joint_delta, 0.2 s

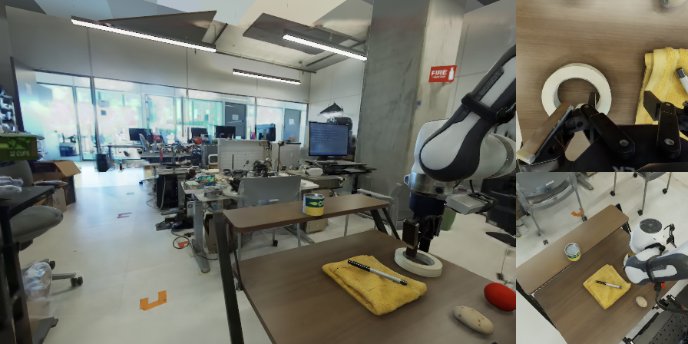R joints -9 38 0 -117 -1 156 -14, 580 -91 72, 1 0 -100, -9 100 0, 64. Camera 267 526 368, 90 -39 -17, -39 -92 3

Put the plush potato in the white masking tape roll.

R519411495366497540523501
